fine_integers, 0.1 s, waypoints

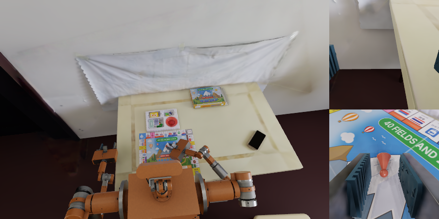R 421 -69 33, 53 63 -57, 77 -64 0, 25. L 462 389 74, 92 0 -39, 1 -100 2, 88. Camera -147 -15 1348, 57 -3 -82, -9 -100 -3
42071,-6907,3262,-22465,-10509,-11815,2521,46180,38937,7387,26073,313,17288,8800

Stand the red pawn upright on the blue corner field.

42346,-6318,2465,-22552,-10473,-11733,2449,46278,38854,7586,26066,303,17284,8800
